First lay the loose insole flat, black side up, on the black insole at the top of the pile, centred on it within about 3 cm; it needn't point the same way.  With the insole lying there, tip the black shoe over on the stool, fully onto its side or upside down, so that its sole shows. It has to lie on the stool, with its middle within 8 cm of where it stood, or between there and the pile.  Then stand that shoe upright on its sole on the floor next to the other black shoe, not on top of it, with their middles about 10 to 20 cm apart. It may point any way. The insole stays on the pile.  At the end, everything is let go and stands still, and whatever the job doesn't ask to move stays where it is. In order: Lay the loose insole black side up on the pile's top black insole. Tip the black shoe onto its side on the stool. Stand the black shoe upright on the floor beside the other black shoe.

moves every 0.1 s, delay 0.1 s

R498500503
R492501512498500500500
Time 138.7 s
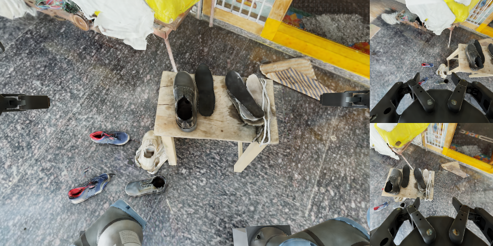C567 R589612314500587549600500501087 L407612311498587549600501503088

R483503526496499501500
R473506540493499501500
R463512552492498501500
R454518562490498501500
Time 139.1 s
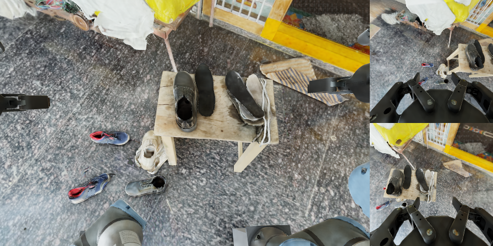C567 R583613324498590544600501502087 L407612311498587549600501503088

R447528569489498501500
R441538573487499500500
R436550574487499500500
R433560573487499500500
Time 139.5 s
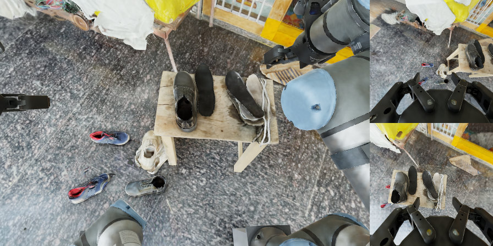C567 R563624349497595530600502504087 L407612311498587549600501503088

R432570568487499500500
R433577562487499499500
R436581553488499499500
R442581544489499498500
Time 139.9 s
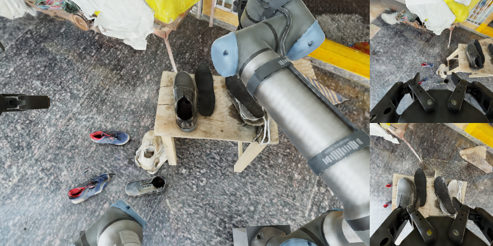C567 R539650373498599514600502505087 L407612311498587549600501503088

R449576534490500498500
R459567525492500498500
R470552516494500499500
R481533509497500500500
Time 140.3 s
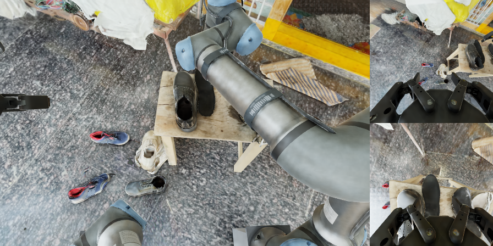C567 R521677385500600502600500505087 L407612311498587549600501503088

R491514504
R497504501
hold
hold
